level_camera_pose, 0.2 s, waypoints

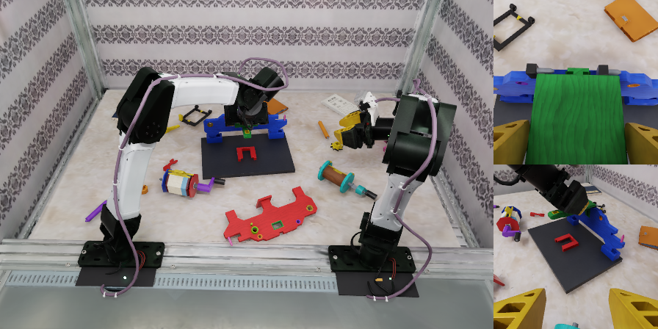R 247 630 804, -86 30 42, 44 0 90, 44. L -4 681 920, -7 72 69, 99 -1 11, 66. Camera 820, 0 69 73, 100 0 0
R562657451414530542544500590044 L499670480493572569599499511066

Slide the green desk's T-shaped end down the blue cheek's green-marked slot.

R562657451415530542544500590044 L499672480492573568599501510025
